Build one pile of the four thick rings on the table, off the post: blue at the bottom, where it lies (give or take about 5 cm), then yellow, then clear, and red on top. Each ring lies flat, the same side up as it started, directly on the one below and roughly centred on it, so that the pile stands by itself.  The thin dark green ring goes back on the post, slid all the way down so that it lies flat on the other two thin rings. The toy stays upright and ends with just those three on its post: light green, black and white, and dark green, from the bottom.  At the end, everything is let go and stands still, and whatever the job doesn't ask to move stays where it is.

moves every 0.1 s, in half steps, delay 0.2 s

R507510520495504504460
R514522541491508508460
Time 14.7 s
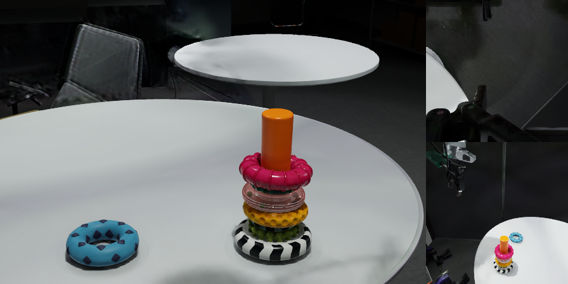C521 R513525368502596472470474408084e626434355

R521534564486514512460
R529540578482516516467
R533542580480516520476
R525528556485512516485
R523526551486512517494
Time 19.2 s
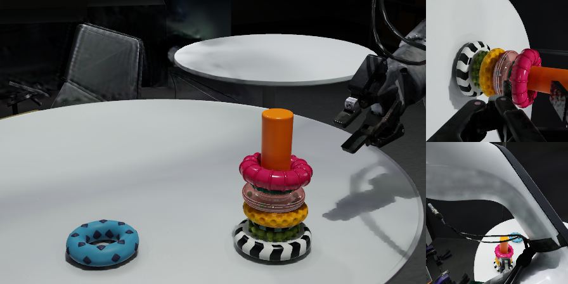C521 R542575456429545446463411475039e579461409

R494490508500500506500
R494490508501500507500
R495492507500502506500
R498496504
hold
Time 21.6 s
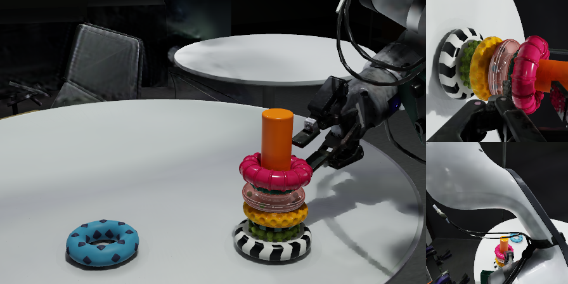C521 R527582454427540445468408476039e574466411

R489518488503502495500
R494514490502502496500
R499512493502504496500
R502510496503504495500
R502508496503504495500
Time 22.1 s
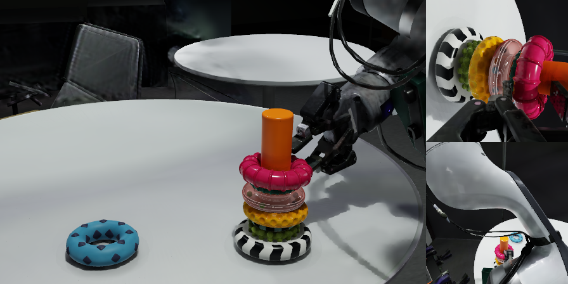C521 R525583452427540444468408476039e573467410

R502508496503502495500
R502504493
R500500494
R500496497
R502492499
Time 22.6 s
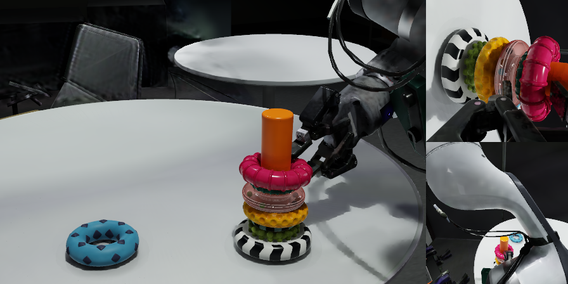C521 R525585452428542445466409476039e573467410

R501490502
R501490502
R503494500
hold
hold
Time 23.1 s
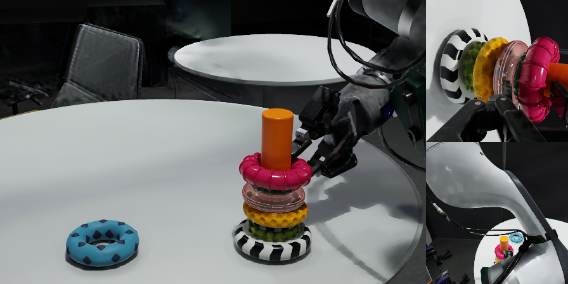C521 R525584452427542446466409475039e573466409

hold
hold
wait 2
R500502500499500498461
R500502500499500498461
R500502500499500498464
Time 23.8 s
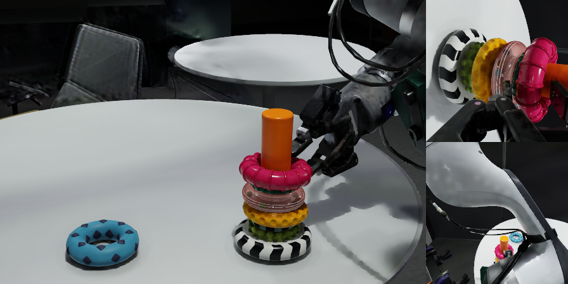C521 R525584452427542446466409475038e573465409

R500502500500500500473
R500502500500500500476
R500502500500500500476
R500502500500500500476
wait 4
R500478500
R501452502
R500408500
R502368499
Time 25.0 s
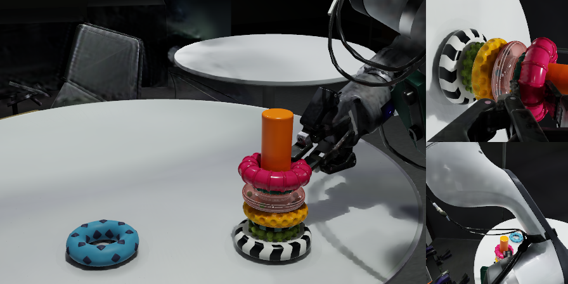C521 R525584452427542446466409475025e574464408

R502338493
R504324489
R496346490497502503490
R488372492498504501490
R464424505499506498490
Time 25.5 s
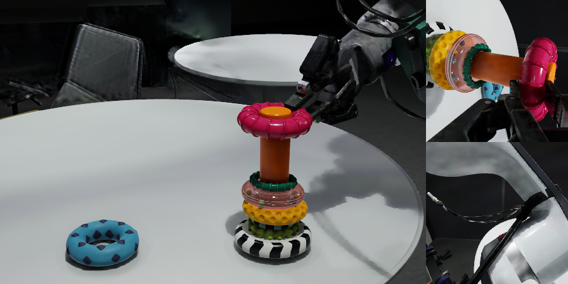C521 R524564454428544447464410474025e579455402

R442466516500506497490
R445496519502504496490
R433516529502506496490
R425530542502508496490
R418540553503508495490
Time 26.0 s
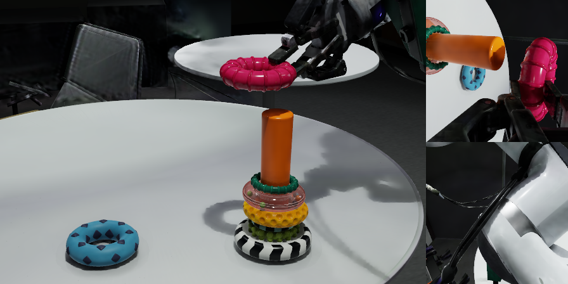C521 R518552455427545449462411475025e583449395

R433536545502506496490
R432542546502504496490
R430546551502506496490
R423552554502508496490
R437544544502506496490
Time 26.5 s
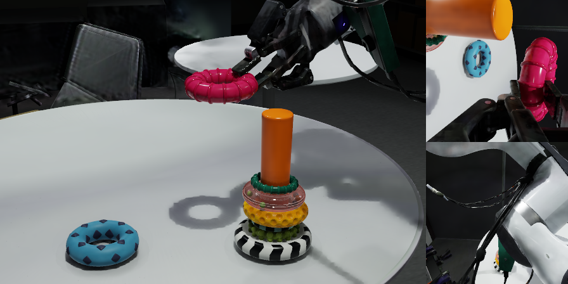C521 R507557460426548454458412476025e578452397

R435548544502504496490
R432552546502506496490
R424558550502508496490
R438548541503506497490
R436554540502504496490
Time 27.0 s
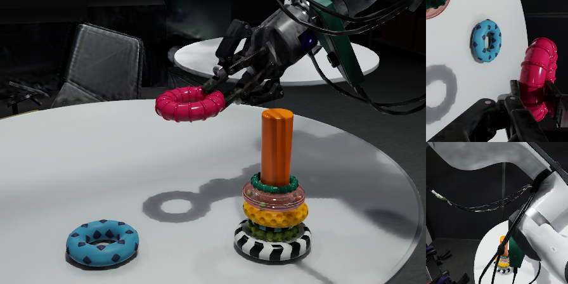C521 R496566467425552459454415476025e571459401

R435560544502506496490
R427566548502508496490
R439554540502506499490
R439562537502506499490
R441568539503506497490
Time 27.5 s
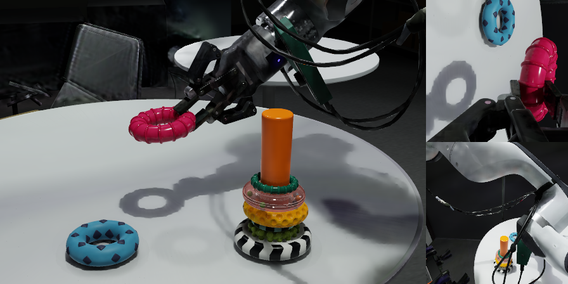C521 R486576473426556463449417477025e565468404

R436574542503508497490
R445560535
R451568529502506499490
R460570527
R463570524502506499490
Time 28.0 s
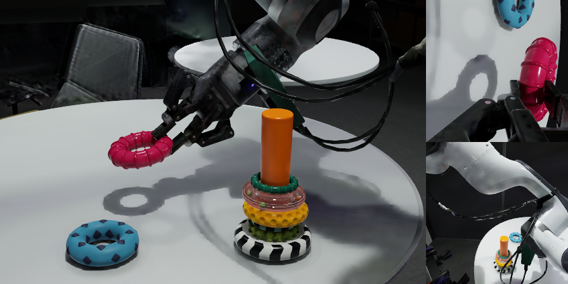C521 R478587478426559468445419478025e560477407

R469560522
R473554518
R479544516
R483538514
R485532513
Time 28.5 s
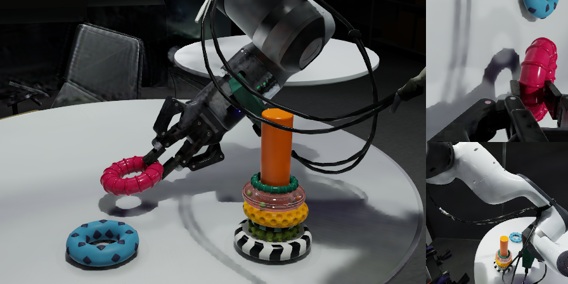C521 R475598479427561470443421478025e557485409

R485528513
R486524512
R486524512500500506490
R486524512500500506490
R486520512498500507490
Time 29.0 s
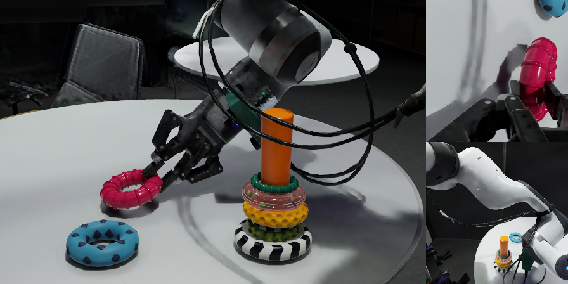C521 R474603480427562470442422478025e556489410

R487514509498500507490
R488510511498500507490
R487506509498500507490
R488504508500500506490
R488504508500500506490
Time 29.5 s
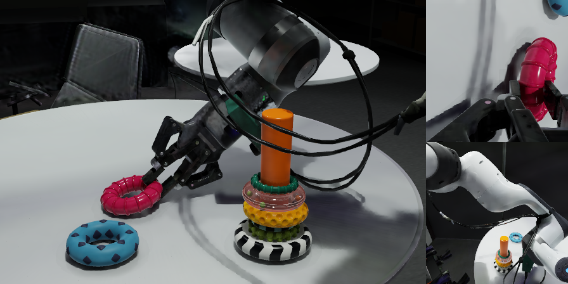C521 R474605480427562470442422478025e556491411

R491504508
R494504505
R497502503
hold
hold
